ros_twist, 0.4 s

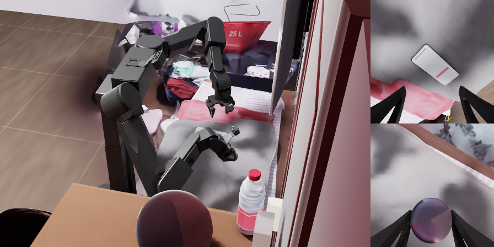R 528 -47 152, 52 36 -77, 58 -82 1, 54. L 435 203 179, -2 0 -100, -81 -59 2, 75. Base. Camera 668 -1576 1478, -17 78 -61, 98 22 0

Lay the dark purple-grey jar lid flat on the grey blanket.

right_twist: {linear: {x: 0.008, y: 0.101, z: -0.077}, angular: {x: -0.01, y: 0.02, z: 0.02}}
right_gripper: {position: 0.012}
left_twist: {linear: {x: 0.022, y: -0.001, z: 0.047}, angular: {x: 0.01, y: 0.00, z: -0.34}}
left_gripper: {position: 0.069}
cmd_vel: {linear: {x: 0.000, y: 0.000}, angular: {z: 0.002}}
